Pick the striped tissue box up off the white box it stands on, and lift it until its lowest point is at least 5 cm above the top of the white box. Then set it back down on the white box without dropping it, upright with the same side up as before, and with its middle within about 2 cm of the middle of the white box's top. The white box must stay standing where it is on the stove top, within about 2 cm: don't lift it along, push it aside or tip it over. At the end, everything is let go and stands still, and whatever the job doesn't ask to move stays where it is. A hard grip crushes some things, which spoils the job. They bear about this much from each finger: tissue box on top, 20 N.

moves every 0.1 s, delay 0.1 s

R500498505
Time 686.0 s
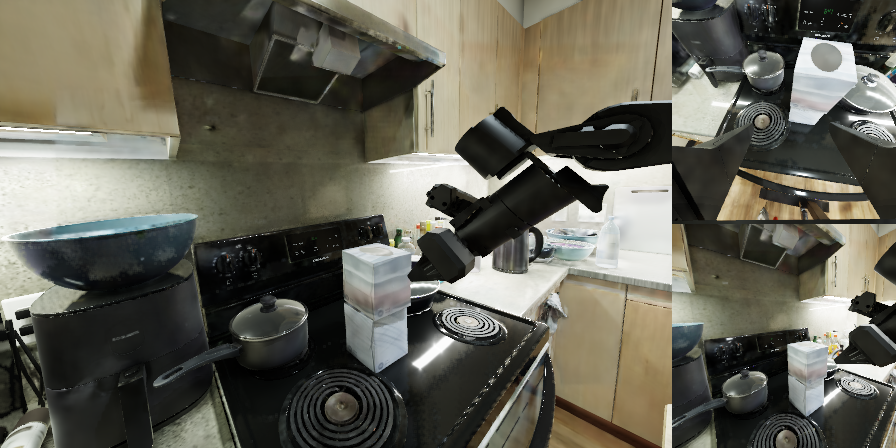C509 R533536342447566553571501570086

R499497510500501500500
R498494520500503500491
R497493528500504500491
R496491537500506500490
R496492542500506500495
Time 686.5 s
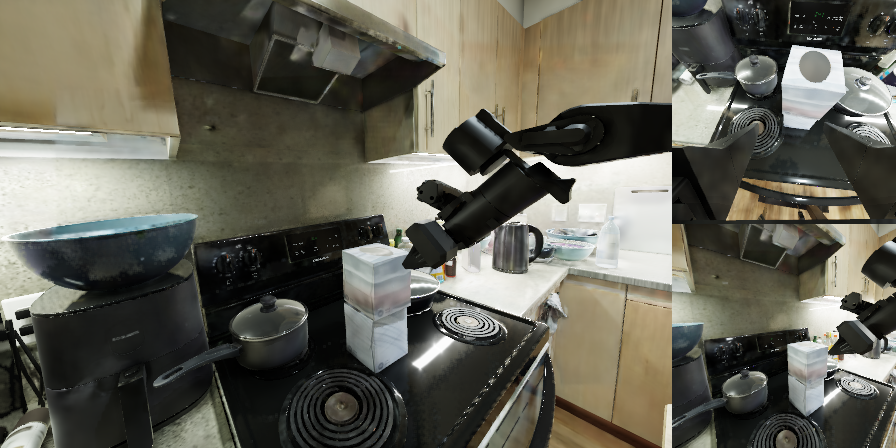C509 R532534352449566555574501567073

R496492546500507501488
R496494548499507500493
R496495548499507500490
R496496546500506500500
R497498541500505500500
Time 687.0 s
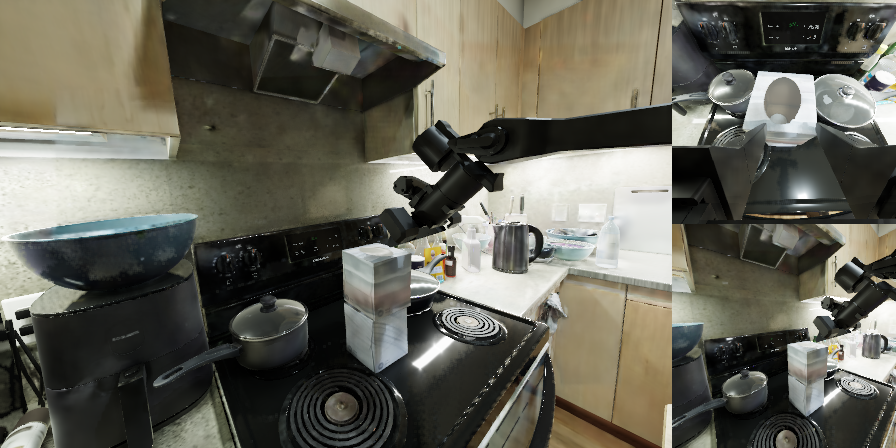C509 R531531375456567560582501558053

R497498535500505500500
R498499524500504501500
R498499516
R499499508
R499499503
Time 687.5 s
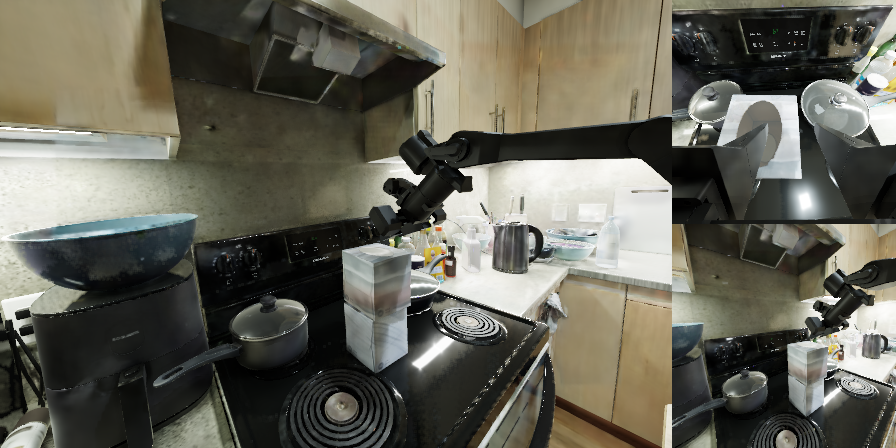C509 R530531388460567563585502553053

hold
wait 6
R498504502
R496508504
R494514508500499500500
R493519511
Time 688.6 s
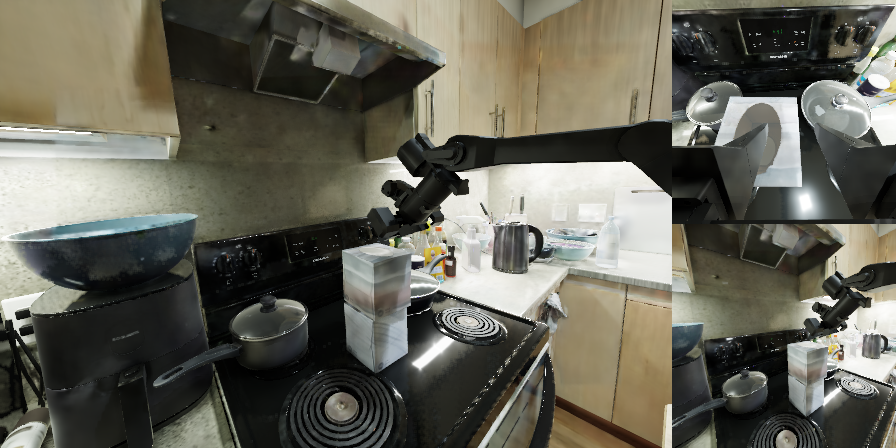C509 R529533390460567563585502553053

R492519512
R492519512
R495515510500500499495
R495513508500499499495
R497508505500499500492
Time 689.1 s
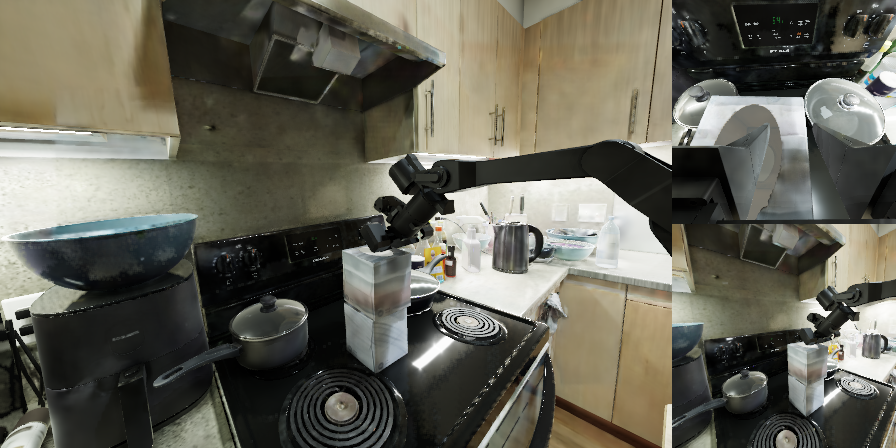C509 R525542395459567562584502554048

R498504503500500500494
R500502501500500500492
R500501500500500500492
R500501500500500500495
R500499500500500500493
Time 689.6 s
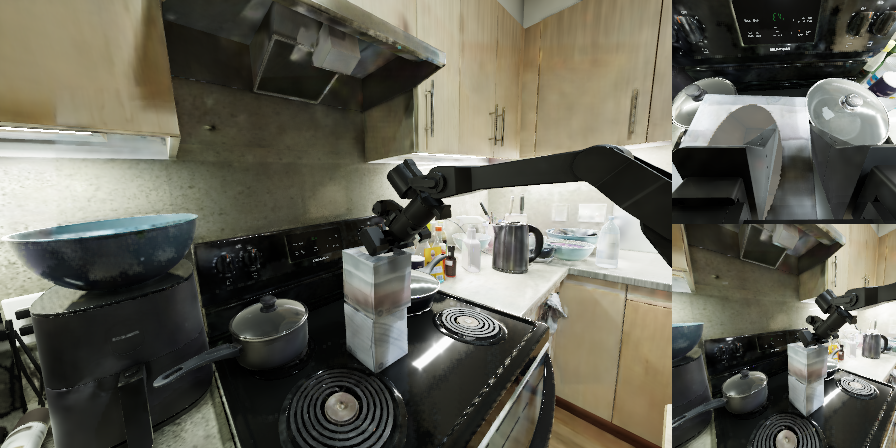C509 R524543396459567562584502554030

R500500500499500500492
R500499500500500500495
hold
hold
hold
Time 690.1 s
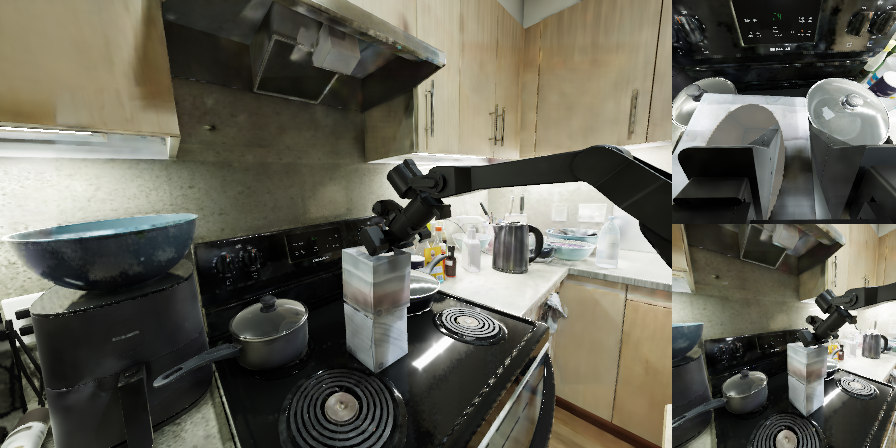C509 R524543396459567562584502554025

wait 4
R500496500
R500493500
R501486500
R501480500
R501475499
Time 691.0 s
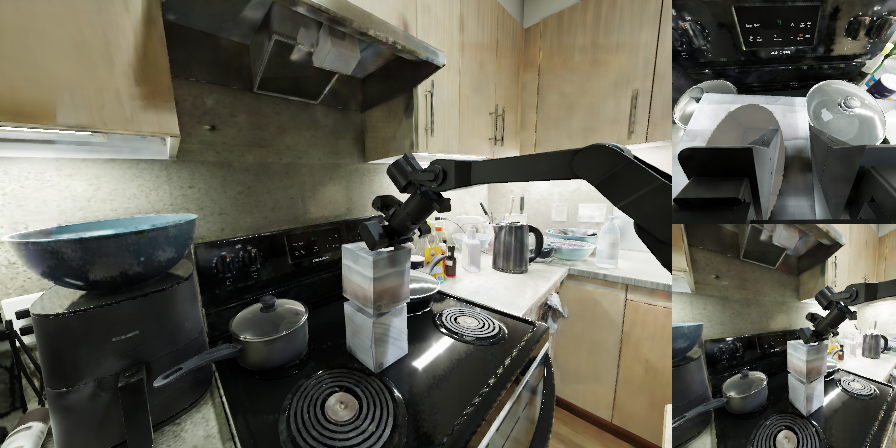C509 R524539396459567562584502554025

R501473499
R501478499
R501483499
R500491499
R501495499
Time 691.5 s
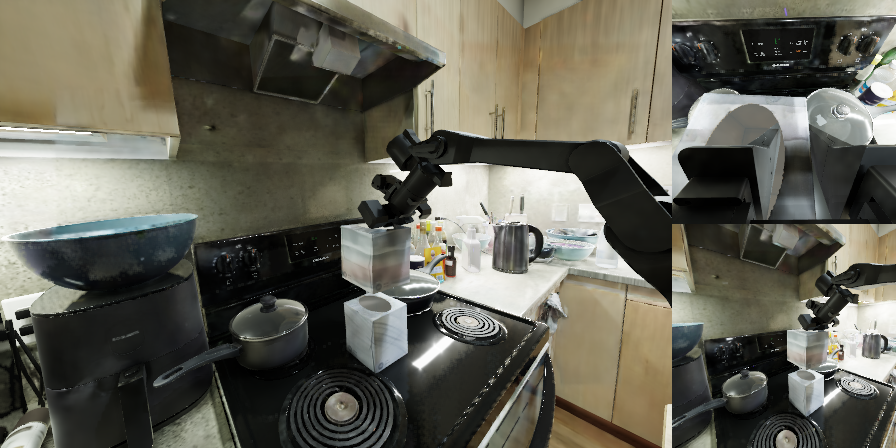C509 R525528396459567562584502554025

hold
hold
hold
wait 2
R499503501
R499505502
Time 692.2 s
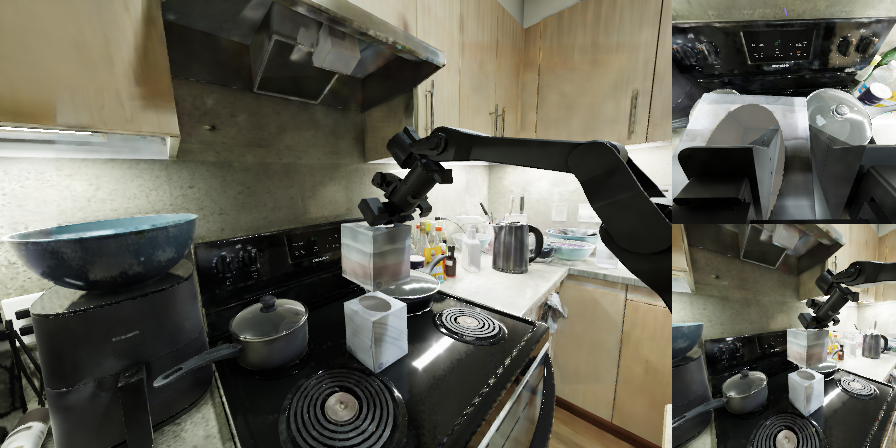C509 R525528396459567562584502554025

R497513503
R496519503
R496523504
R496523504
R497520503
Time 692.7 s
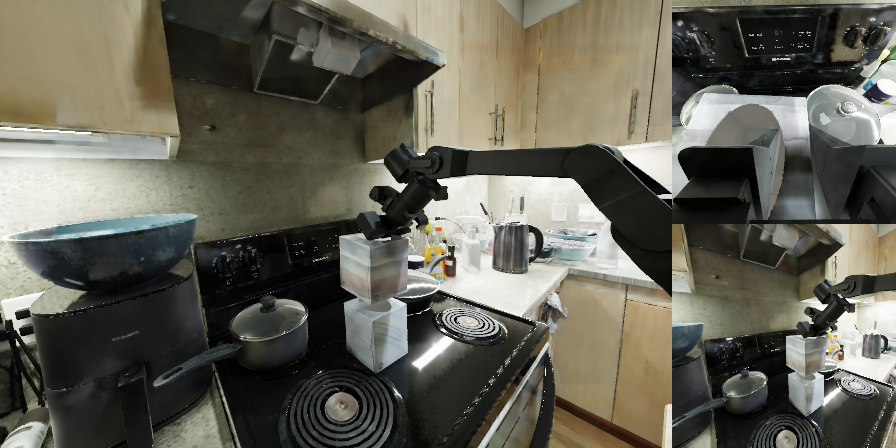C509 R523536397459567561584502554025

R498516502
R500511501
R501508500
R500504500
R500503500
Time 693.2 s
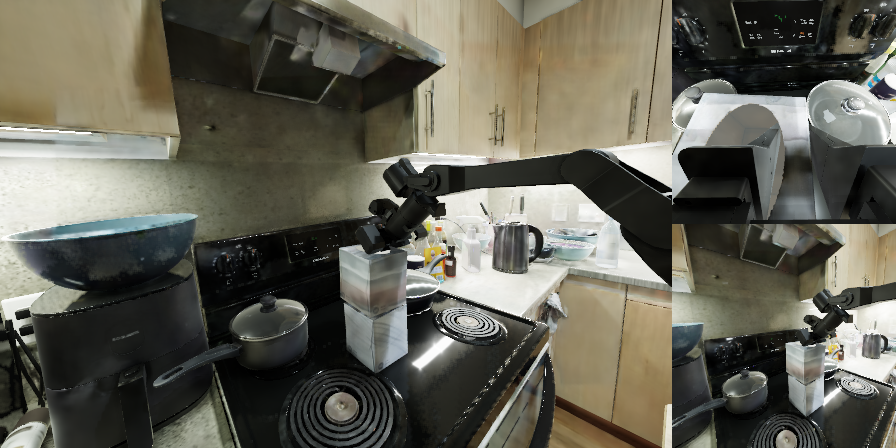C509 R523543398459567561584502555025

hold
hold
hold
hold
R500501500500501500529
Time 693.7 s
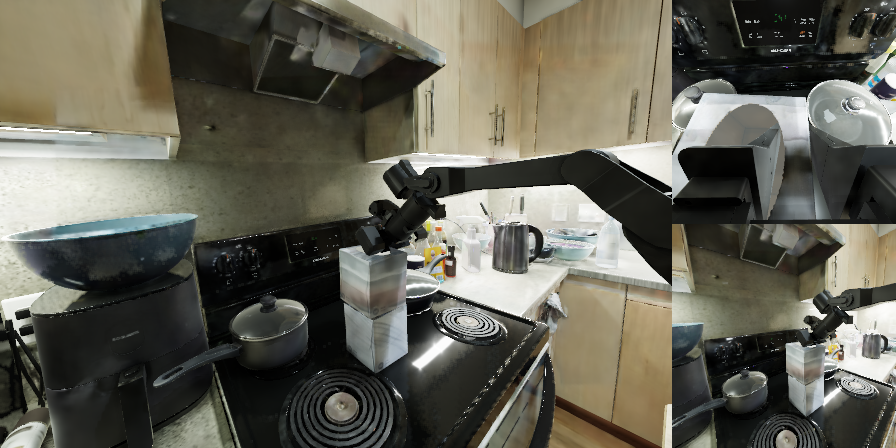C509 R523543398459567562584502555025

R500500500500500500529
R500499500500500500517
hold
hold
hold
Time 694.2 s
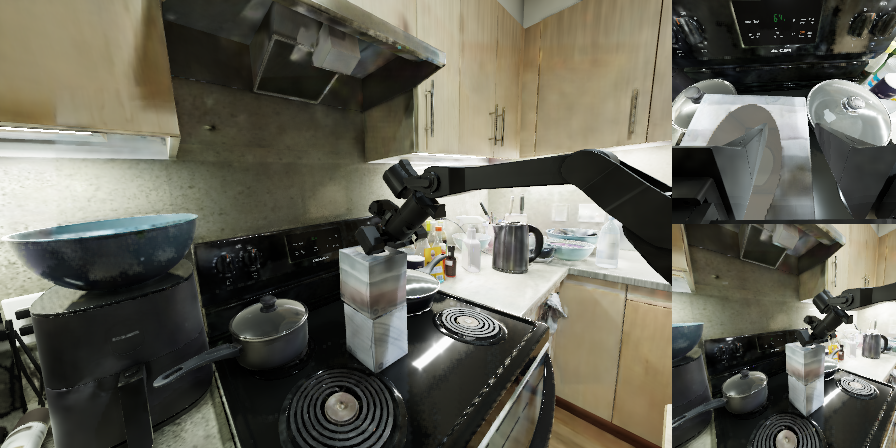C509 R523543398459567562584502554054

hold
R503496497
R504491493
R509481487
R511475481
R515473475
R518474471
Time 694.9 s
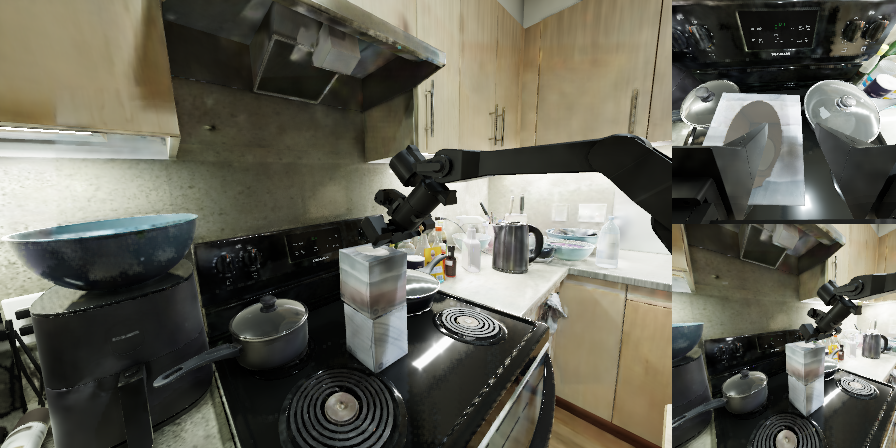C509 R526536392459567562584502554054

R517481474
R514488479
R507496489
R502499496
hold
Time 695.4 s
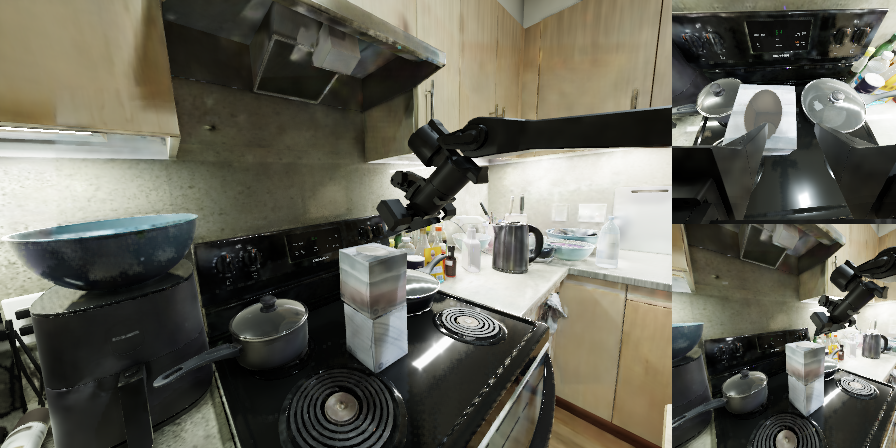C509 R532528382459567562584502554054

hold
hold
hold
hold
hold
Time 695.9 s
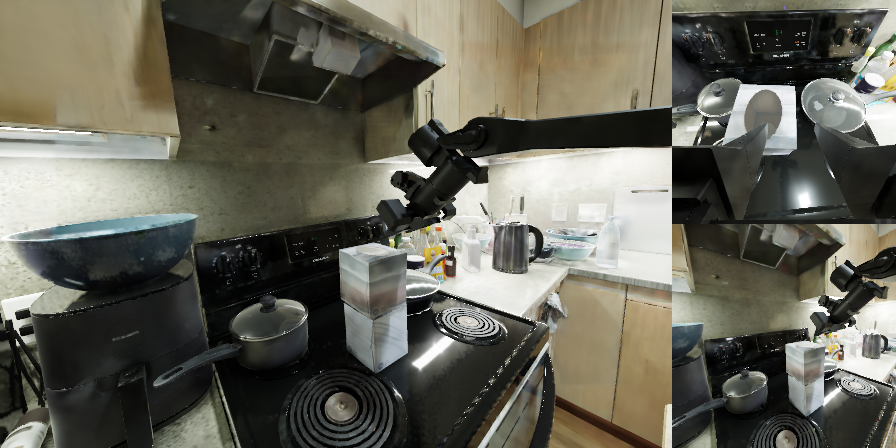C509 R532528382459567562584502554054

hold
hold
hold
hold
hold
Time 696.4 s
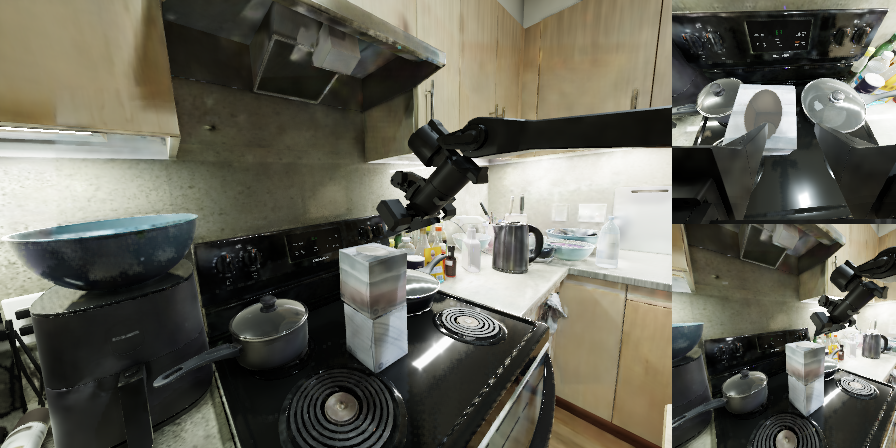C509 R532528382459567562584502554054

hold
hold
hold
hold
hold
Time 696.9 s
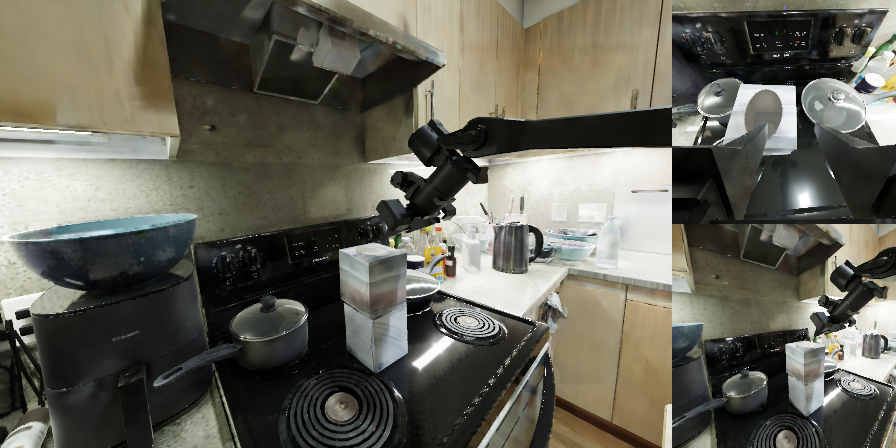C509 R532528382459567562584502554054

done
